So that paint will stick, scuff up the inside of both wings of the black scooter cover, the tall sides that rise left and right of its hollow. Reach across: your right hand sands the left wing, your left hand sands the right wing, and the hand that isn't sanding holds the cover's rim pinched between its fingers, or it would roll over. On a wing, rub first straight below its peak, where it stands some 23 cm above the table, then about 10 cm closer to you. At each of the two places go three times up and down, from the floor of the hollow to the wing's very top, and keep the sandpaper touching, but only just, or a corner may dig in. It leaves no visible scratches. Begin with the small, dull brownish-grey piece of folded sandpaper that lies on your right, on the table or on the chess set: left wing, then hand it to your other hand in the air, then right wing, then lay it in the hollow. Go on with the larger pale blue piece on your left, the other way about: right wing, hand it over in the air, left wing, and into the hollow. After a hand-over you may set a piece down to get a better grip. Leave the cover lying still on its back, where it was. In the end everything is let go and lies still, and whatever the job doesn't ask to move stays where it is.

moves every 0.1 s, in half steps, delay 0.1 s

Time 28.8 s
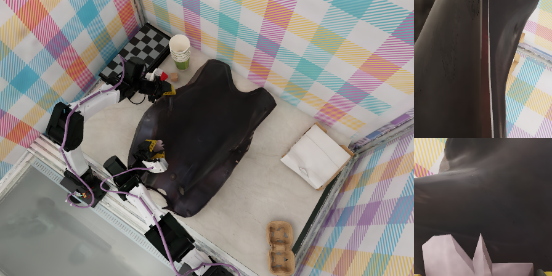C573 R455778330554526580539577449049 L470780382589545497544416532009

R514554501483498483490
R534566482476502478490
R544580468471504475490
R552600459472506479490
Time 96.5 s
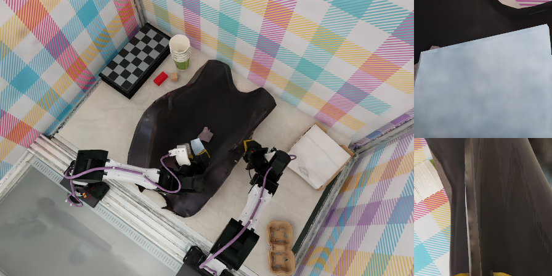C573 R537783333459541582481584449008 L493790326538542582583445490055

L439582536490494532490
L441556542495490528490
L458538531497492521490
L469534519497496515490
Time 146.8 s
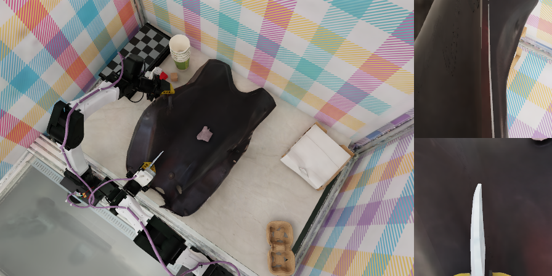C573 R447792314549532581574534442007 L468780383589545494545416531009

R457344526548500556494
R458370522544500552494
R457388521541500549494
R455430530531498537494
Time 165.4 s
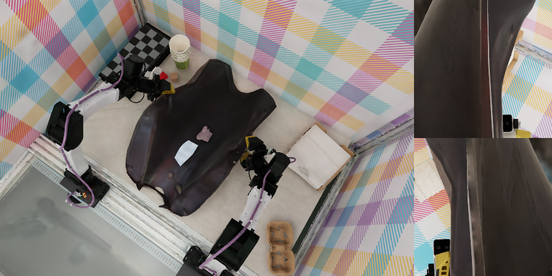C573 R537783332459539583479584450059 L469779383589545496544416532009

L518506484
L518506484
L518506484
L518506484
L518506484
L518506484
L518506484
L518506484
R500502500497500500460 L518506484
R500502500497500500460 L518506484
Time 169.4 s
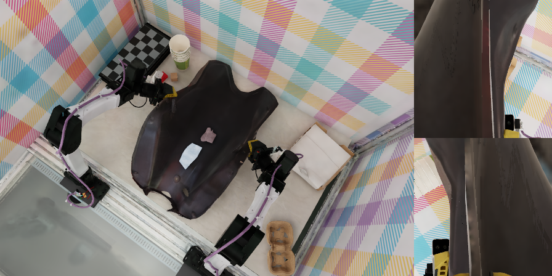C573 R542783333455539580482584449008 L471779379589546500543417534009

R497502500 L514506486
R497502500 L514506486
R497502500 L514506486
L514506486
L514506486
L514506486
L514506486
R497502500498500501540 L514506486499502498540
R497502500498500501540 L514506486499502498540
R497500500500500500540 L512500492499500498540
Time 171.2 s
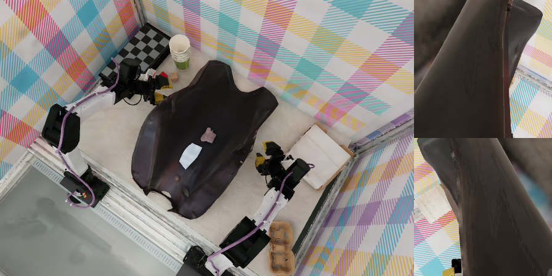C573 R555785327464540584473582449059 L463782386588548506541418540059

R530486485505508493500 L478484539505488496500
R510486494505502493500 L489484528505492496500
R507486496505502493500 L492484525505492496500
R506486498505502493500 L492484525505492496500
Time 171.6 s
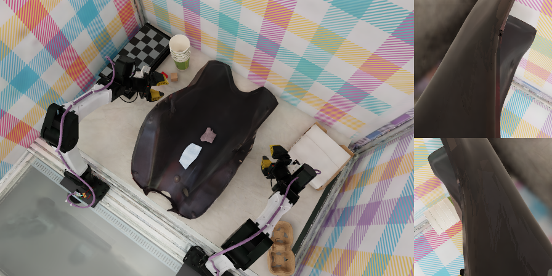C573 R560785325467540585471582450059 L460782389587548510540418541059

R506486498505502493500 L492484525505492496500
R506486498505502493500 L494484524505494496500
R506488498505502493500 L494484521505494496500
R506488498505502493500 L497486518505496496500
R505490496503502495500 L500488513
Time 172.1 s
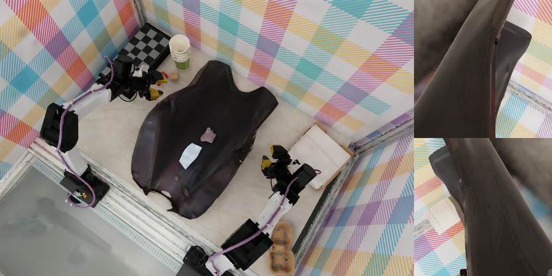C573 R560785325468540586472582451059 L459782391588547512538418542059

R505494496 L502490506
R503500497 L503492503
R502504499 L503494503
R500504500 L501496502
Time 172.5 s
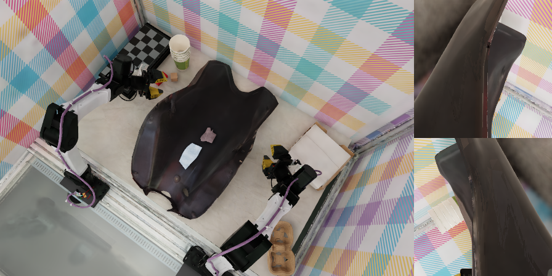C573 R560783324469539587473584452059 L459781392588546513537417541059

hold
hold
hold
hold
hold
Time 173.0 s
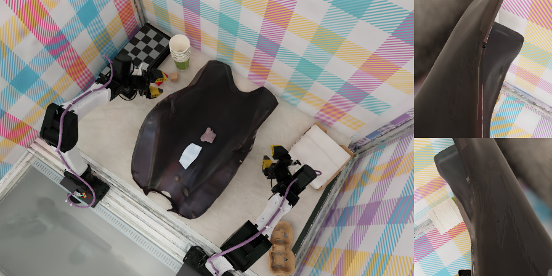C573 R560784324469539587473583452059 L459780392588546513537417541059

hold
hold
hold
hold
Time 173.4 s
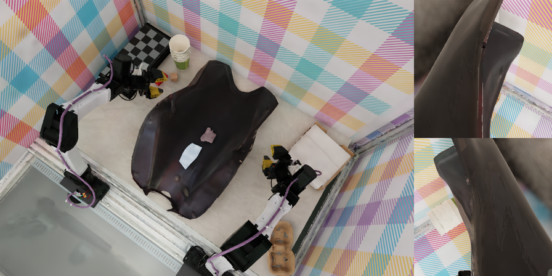C573 R560784324469540587473583452059 L459780392588546513537417541059

hold
hold
hold
hold
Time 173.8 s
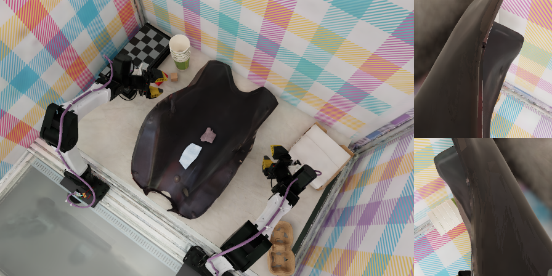C573 R560784324469540587473583452059 L459780392588546513537417541059

done
